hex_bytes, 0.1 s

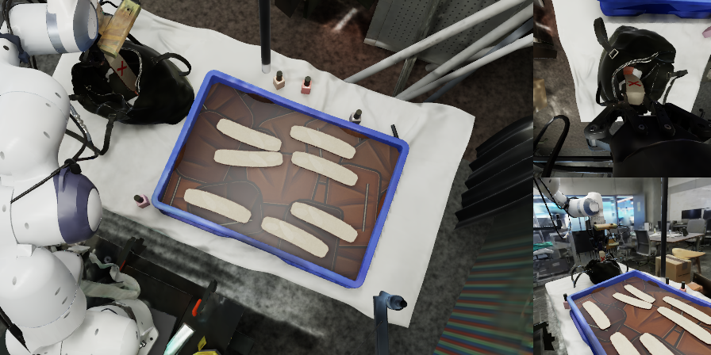R -410 1071 570, -3 100 -1, -36 -2 -93, 41. Camera 1272, 0 97 22, 100 0 0

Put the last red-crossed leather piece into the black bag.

81B8028637FD7F77F7B5E
